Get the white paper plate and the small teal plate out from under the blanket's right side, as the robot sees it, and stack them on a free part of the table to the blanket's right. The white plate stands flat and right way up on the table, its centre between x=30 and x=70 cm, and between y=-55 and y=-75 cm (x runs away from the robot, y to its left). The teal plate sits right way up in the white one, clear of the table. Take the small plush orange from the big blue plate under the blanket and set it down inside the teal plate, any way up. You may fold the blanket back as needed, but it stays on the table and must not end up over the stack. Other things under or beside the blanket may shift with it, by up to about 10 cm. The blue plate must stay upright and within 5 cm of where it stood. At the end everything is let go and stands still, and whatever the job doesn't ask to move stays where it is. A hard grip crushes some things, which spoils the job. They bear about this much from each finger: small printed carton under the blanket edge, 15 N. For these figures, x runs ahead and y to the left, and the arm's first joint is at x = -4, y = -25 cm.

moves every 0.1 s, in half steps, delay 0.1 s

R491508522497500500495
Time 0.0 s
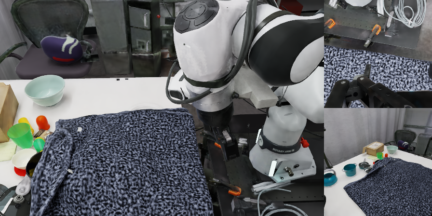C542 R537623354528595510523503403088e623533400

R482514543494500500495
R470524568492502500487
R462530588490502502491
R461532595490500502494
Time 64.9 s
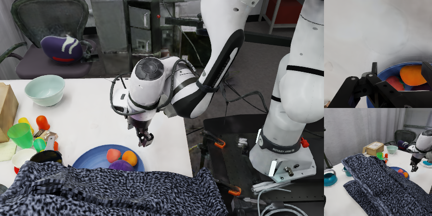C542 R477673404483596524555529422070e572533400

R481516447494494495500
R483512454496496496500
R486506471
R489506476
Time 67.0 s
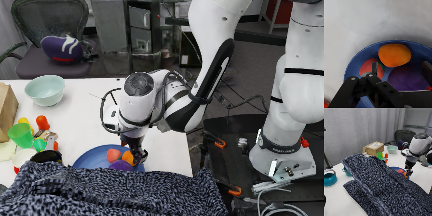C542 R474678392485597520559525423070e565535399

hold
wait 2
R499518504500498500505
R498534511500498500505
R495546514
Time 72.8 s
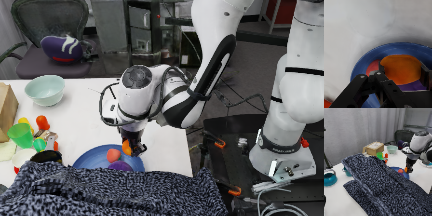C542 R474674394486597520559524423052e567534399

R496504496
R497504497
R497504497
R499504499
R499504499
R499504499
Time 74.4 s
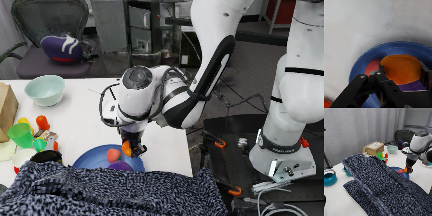C542 R474675394486597519559524423052e567534399

R511498573500510500490
R519496591500512500490
R523496595500510500490
R528494597499510501490
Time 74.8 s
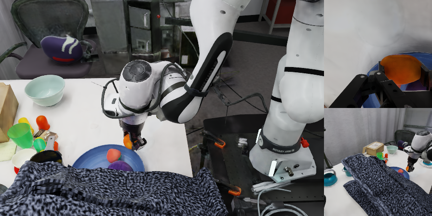C542 R474676406487597520554524419052e567534401

R530490594500510503490
R532488595501512501490
R527486566501508501490
R527484566501508501490
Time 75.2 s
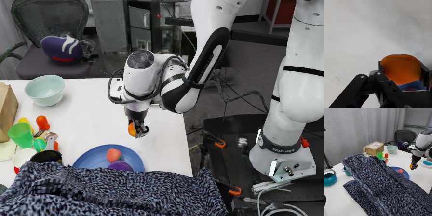C542 R477676420488597521549524416052e568534404

R528484570500508500490
R531484584500510500490
R527486566500506500490
R527486568501506501490
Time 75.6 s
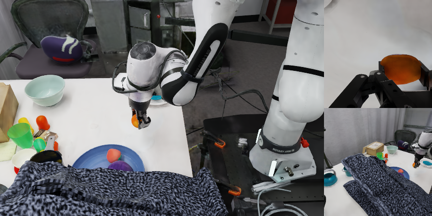C542 R479676431490597521544523413052e569534406

R528488570500508503490
R530488582499510501490
R526488563500508500490
R524488566500508500490
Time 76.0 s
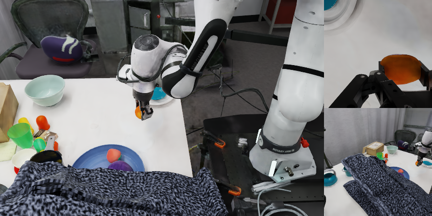C542 R482676442491597521540523411052e570534408

R521488569500508500490
R522488583500510500490
R515488566501506501490
R514490570501506501490
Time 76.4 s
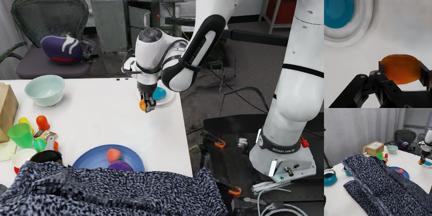C542 R485675453492597522535523409052e570534410

R513492575500508500490
R515494587500510500490
R510496569500506500490
R508500573500508500490
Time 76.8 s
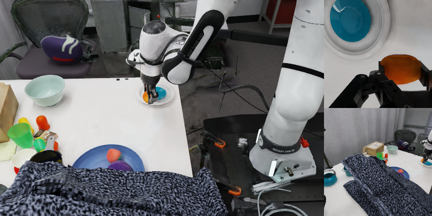C542 R488674462492597522531524408052e571534412

R509502576499508499490
R510500589499510499490
R505502571500506497490
R508504573500508497490
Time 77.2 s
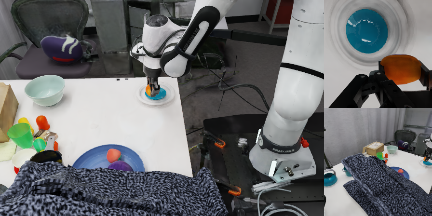C542 R490673475493597522525524406052e570535416

R510506577500508497490
R513506589500510497490
R515522593500510497490
R512536584498510496490
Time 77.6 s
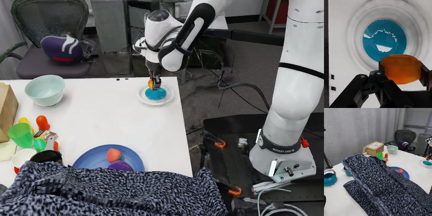C542 R493674486494597523520524405052e568537420

R505538562498506496490
R497546538
R492548520
R492546512
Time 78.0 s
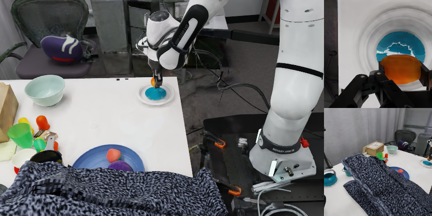C542 R494679493496597522517523404052e564540424

R493540510
R493526510
R493520510
R495516509
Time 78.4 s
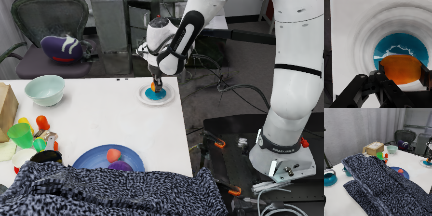C542 R494685493496598522518522404052e560543427

R495518509
R496514507
R495516506
R495516506
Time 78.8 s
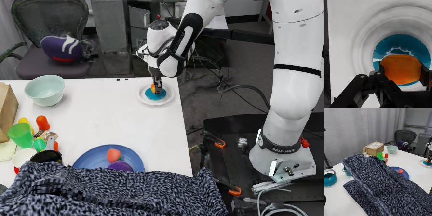C542 R494688493496598522518522404052e559544428

R495514506
R493510507
R493506507
R493502507
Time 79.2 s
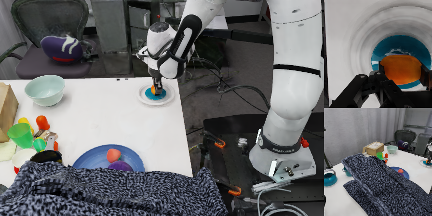C542 R494689493496598521518522404052e558545428

R495502506
R495500506
R496502504
hold
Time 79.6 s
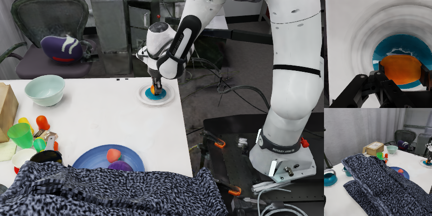C542 R493689494496597522518522404052e558545428

hold
hold
hold
hold
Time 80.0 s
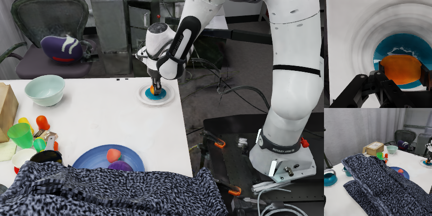C542 R493690494496597523518523404052e557545429

hold
R501498499500500500518
R501496499500500500518
R501496499500500500518
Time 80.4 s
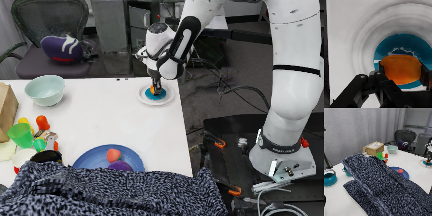C542 R493690494496597523518523404059e557545429

R501496499500500500511
R501494499
R501494499
R501472493
